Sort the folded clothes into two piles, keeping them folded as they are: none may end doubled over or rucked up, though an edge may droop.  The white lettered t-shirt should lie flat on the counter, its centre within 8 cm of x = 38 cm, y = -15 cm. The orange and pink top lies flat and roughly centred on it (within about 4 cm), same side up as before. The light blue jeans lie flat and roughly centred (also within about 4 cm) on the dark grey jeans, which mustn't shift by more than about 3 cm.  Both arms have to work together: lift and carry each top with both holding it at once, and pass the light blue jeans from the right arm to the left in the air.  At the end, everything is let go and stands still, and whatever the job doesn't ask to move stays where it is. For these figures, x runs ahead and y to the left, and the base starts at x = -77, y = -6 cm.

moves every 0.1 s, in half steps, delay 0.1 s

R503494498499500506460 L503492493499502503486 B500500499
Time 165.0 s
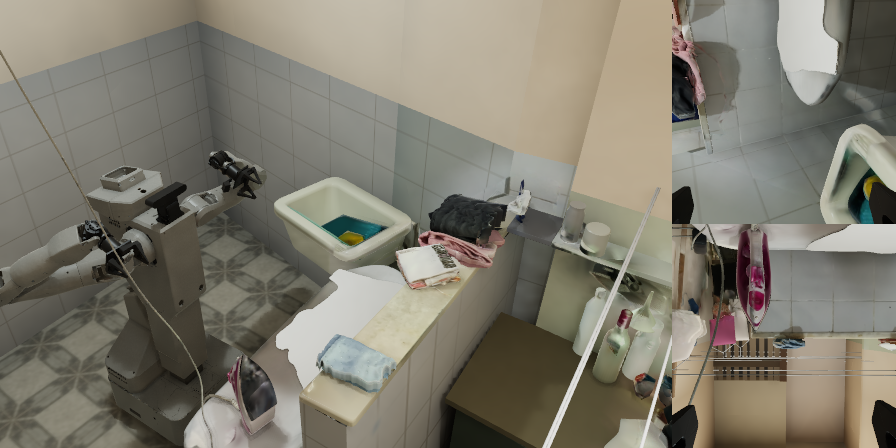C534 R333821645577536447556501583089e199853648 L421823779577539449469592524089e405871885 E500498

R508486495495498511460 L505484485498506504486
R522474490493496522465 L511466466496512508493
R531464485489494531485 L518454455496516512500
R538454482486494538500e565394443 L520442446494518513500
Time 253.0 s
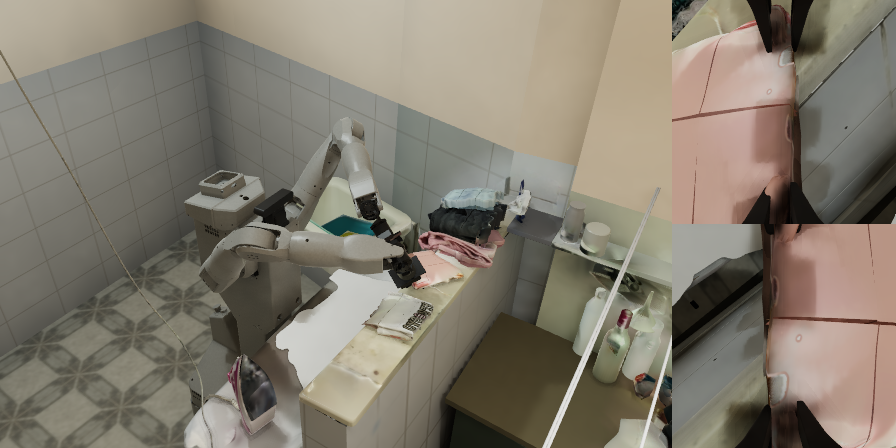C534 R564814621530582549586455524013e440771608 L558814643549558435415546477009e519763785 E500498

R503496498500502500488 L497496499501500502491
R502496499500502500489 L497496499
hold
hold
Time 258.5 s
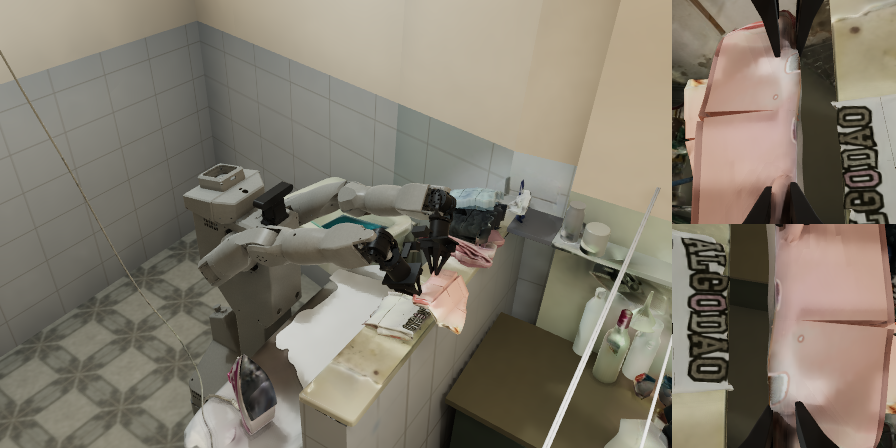C534 R558771555554584511576457451011e448772605 L571769574484560421425545549009e523784697 E500498

R502476503498500494490 L503484505e496500493
R502478503500500493490 L502488503
R501482502 L501494502
R497488499 L498494501
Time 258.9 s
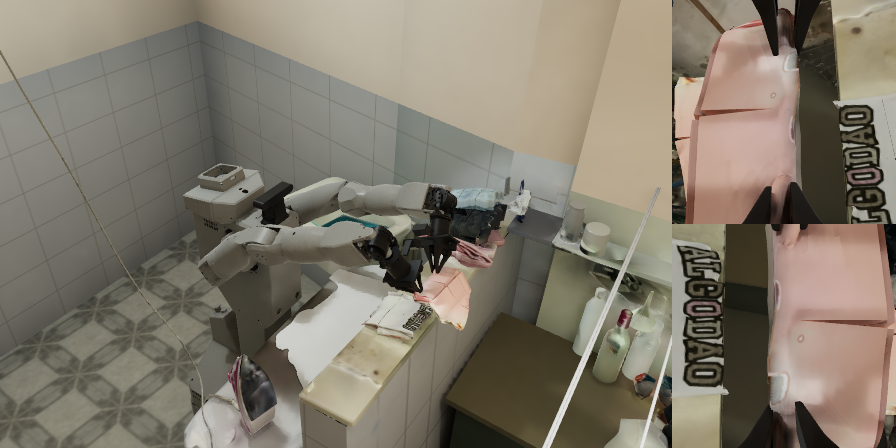C534 R559769556556582511575455451011e448771606 L571768575485559421425545549009e523784697 E500498

R496494498 L499494498
R499496498 L500494500e497500495
R500496500
R499496498
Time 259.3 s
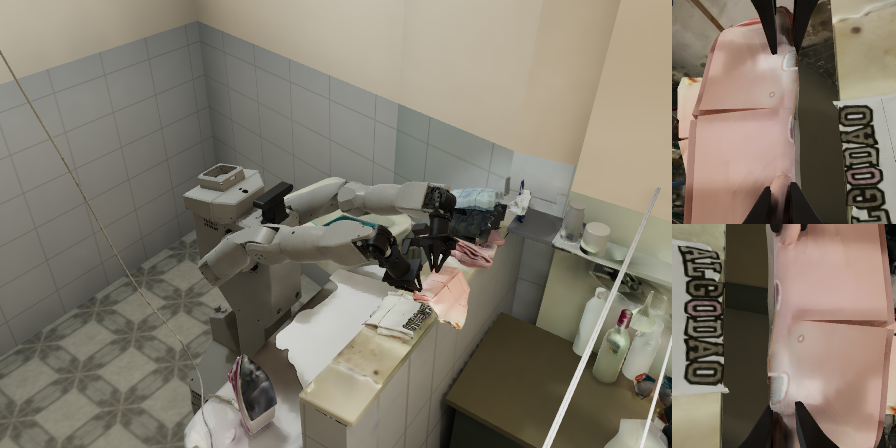C534 R558768556556582511575455451011e447771606 L571767575485560421426546549009e523784697 E500498

R501496497
R500494500
R500496500
hold
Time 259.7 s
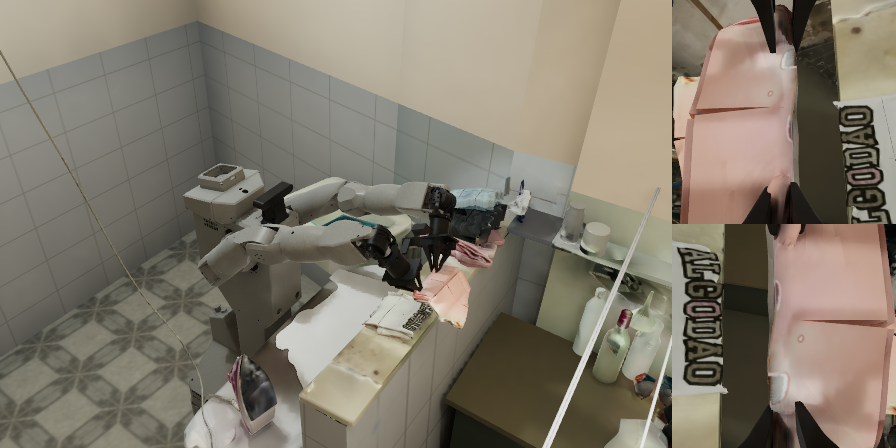C534 R558768556557582511575455451011e447771606 L571767575485559421426546549009e523784696 E500498

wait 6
R500496500
R500506500501500504490 L498508501503502501491
R498516501502500506490 L498518501504502502491
R496538505505500511490 L498542504508500509491
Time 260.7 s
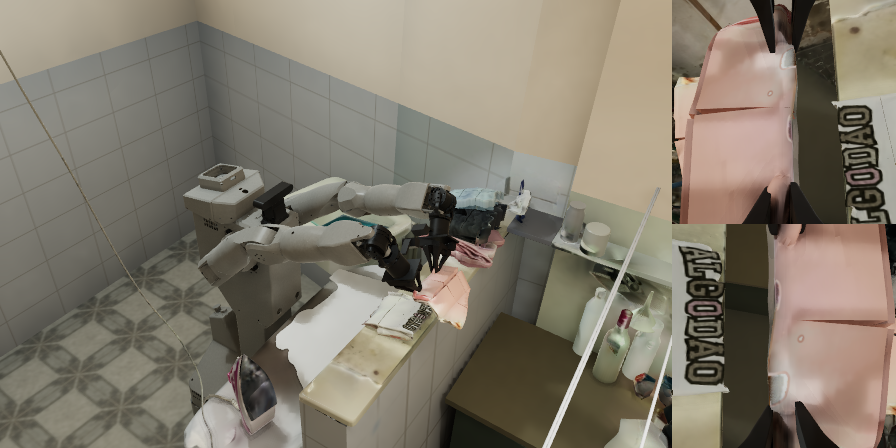C534 R558768556556582511575456451011e447771605 L571768575484560421426546549009e524784697 E500498

R496560508510500515490 L496562508512500514491
R486564515516498520490 L485568517515500522491
R477564520518498524490 L477560523515500526491
R464552529518500524490 L465552531517500525491
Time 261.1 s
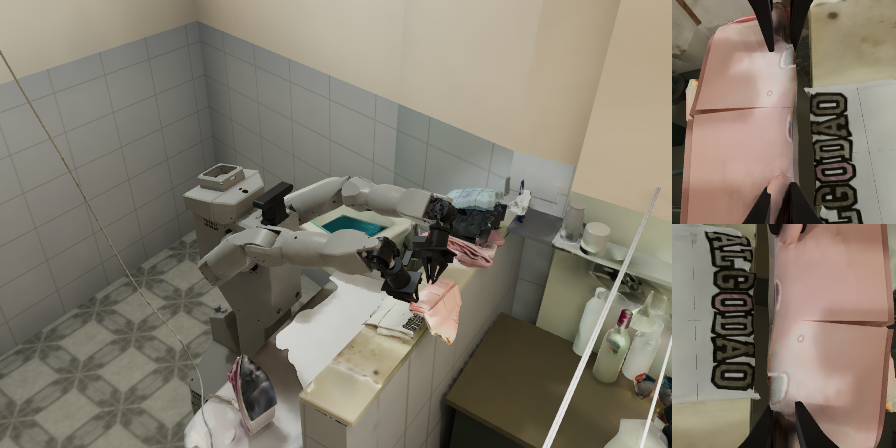C534 R556779557547587515579466449011e447772604 L569778576479563425422536552009e527782702 E500498

R451540535517500525490 L454540536516500523491
R460514527511500517490 L463516527510500515491
R461506529510500510490 L464508529508500512491
R453516534511500512490 L453520534509500513491
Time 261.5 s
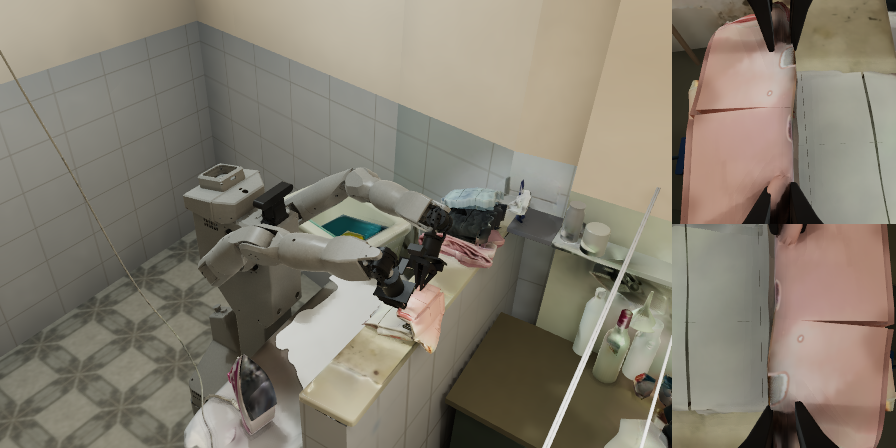C534 R548789562532591525583485446011e442769604 L561788581469567433418517555009e530777712 E500498

R454514531510500510490 L455522533507502514491e498462547
R456518532507500507490 L459522532505500511491e497460548
R452528533506500508490 L453528534506498505491
R457520529506500508490 L460526530506500505491
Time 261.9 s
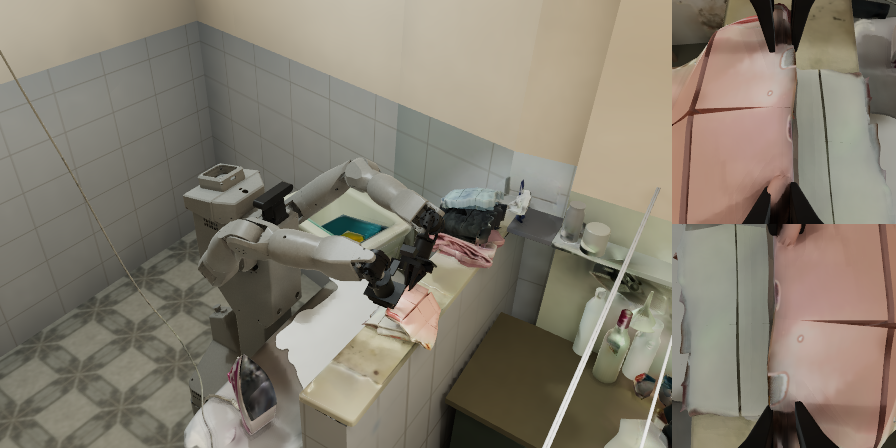C534 R540794568527592529584493446011e433763604 L553794587464567435417508555009e530772720 E500498

R460524527505500504490 L464528529
R462532523 L467534527
R465528524502500503490 L469534526504500502491
R472524516e474482508 L478524517
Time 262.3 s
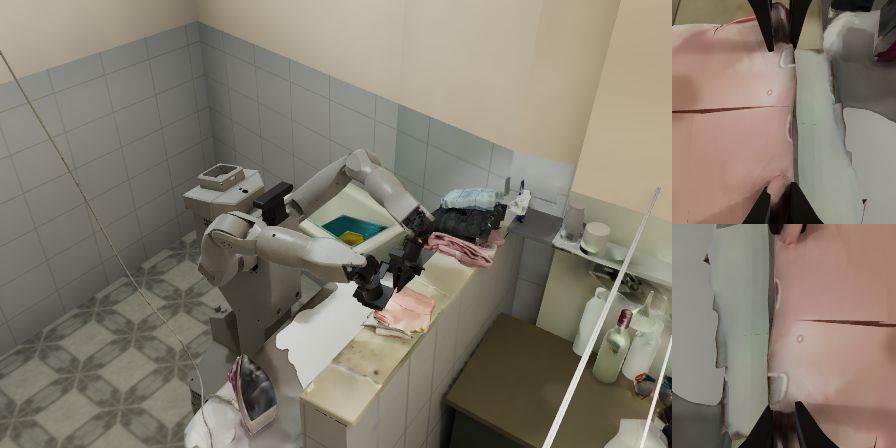C534 R533800573525592531584495446011e423758605 L546800592462567437417506556009e531768729 E500498

R476524514 L483526514
R479524512 L484528516e494484516
R481520511 L487524513e493484512
R484522508503500505490 L488522511
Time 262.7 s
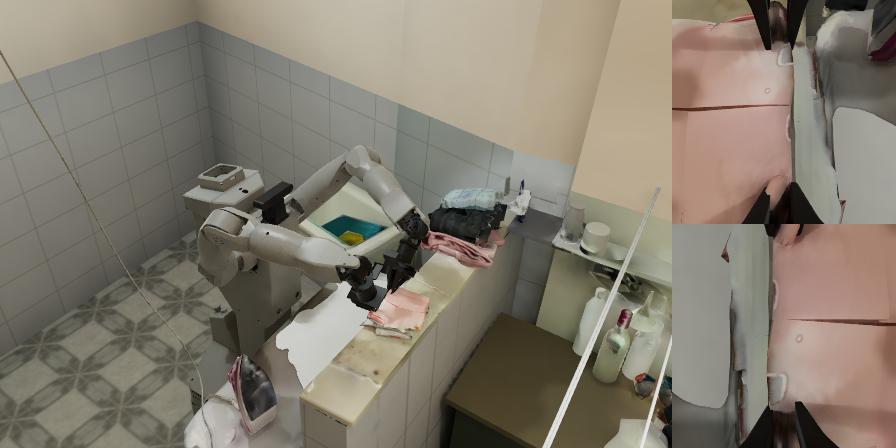C534 R530803575526592530584494446011e418756606 L542803594462566436417506556010e531766733 E500498

R483522507503500505490 L488522508
R484522508502500506490 L488522508
R484522508503500508490 L487522509
R486520507503500508490 L488520508
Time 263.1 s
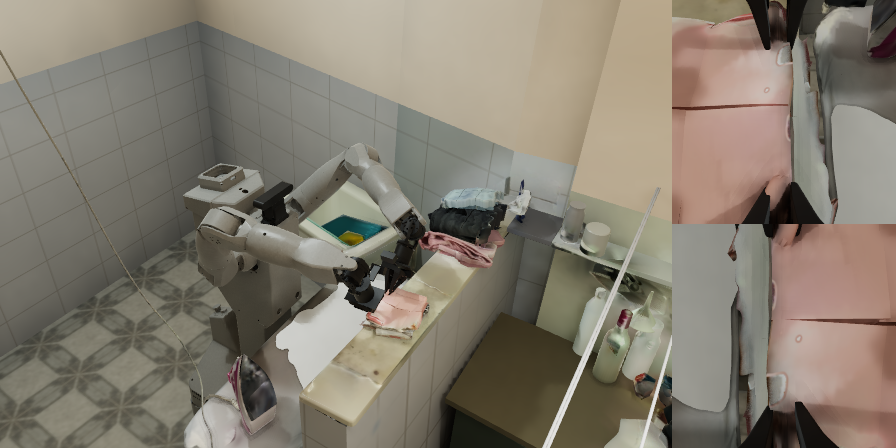C534 R528805576527591530584493446011e415755606 L541805595463567436417507556010e530765734 E500498

R486520507503500508490 L490518507
R485520506502500506490 L490518507e493490500
R485516506503500508490 L492514506e492490498
R486514505503500508490 L493512504
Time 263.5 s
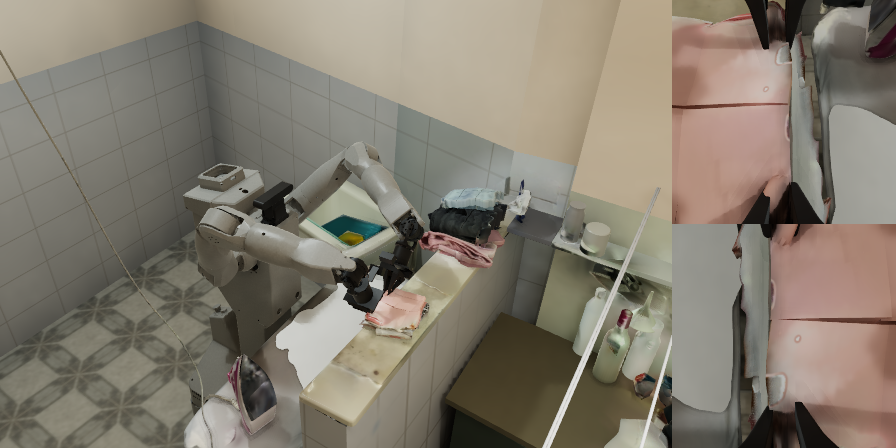C534 R528806577527591530584493446011e414755606 L540806596462566435417507556010e530765735 E500498

R489514502503500508490 L494512502
R491512504504500507490 L498512501
R492508503503500505490 L498510501
R492508503503500505490 L500506500
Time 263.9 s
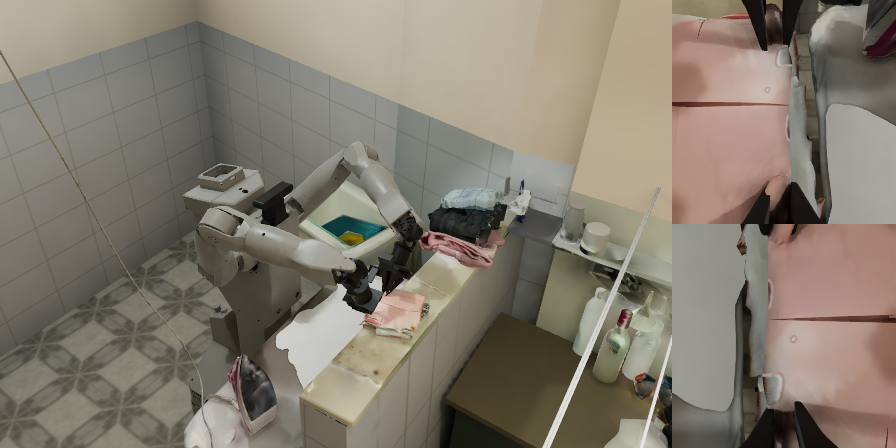C534 R527807577526592530584494446010e414755606 L539807596462567436417506556010e529764735 E500498

R494504502
R496502501
hold
hold
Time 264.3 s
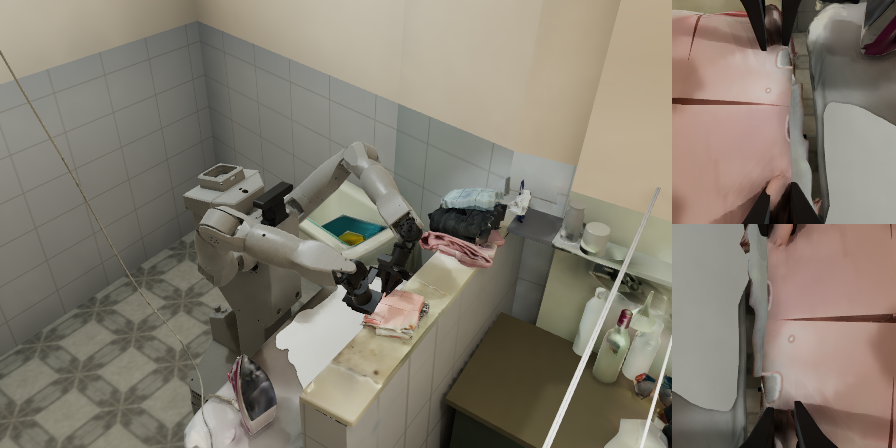C534 R526808577525592531584495446010e414755606 L539808597461567437417505556010e529764735 E500498

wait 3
L503498501
R498496501500500500514 L503496501500500500515
R498496501500500500514 L503496501500500500515
R501492502500500500512 L503494501500500500512
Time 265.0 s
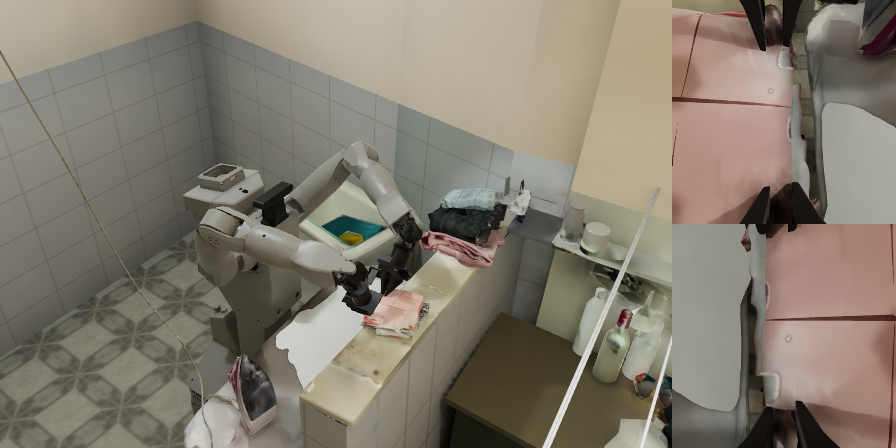C534 R526809577524592531584496445011e414755605 L538808597461567437417504556011e529764735 E500498

R503486505 L509490499
R502466506 L506470501
R499448506 L501452504498500497500
R483430511491498487500 L487432516491500487500
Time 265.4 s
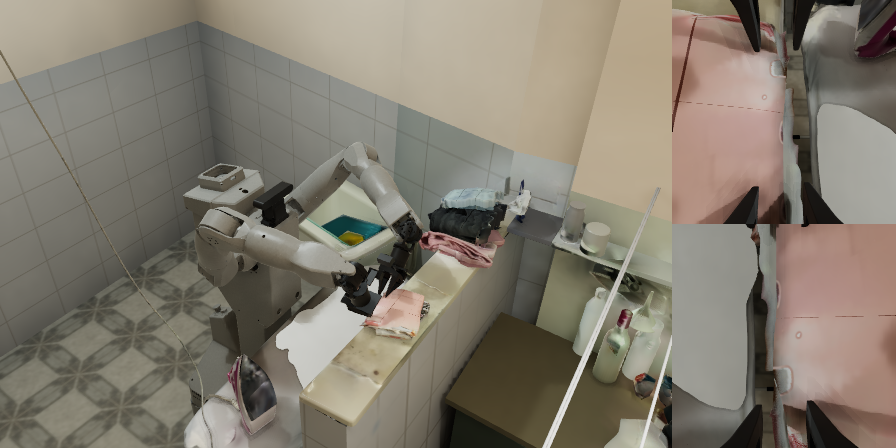C534 R525809577523592532583499445022e414755605 L538808597460567438417502556022e529764735 E500498

R471422522484498477500 L473418528485500478500
R450414534480498470500 L454406543479502473500
R445416530479498469500 L446402549474504469500
R457444522484498477500e411476526 L460432534482504481500
